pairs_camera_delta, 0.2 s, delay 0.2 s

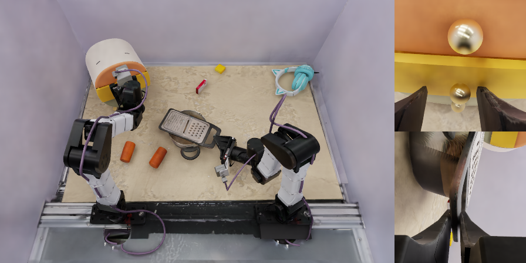R 74 32 999, -89 -25 37, -19 -54 -82, 9. L -304 -176 1029, -48 -62 61, 87 -43 24, 54. Camera 974, 0 -47 -88

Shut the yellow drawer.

R: grip=-9 | L: position x=-6 y=-11 z=+10 rotation rx=-0.5 ry=+0.0 rz=+1.1 grip=-1
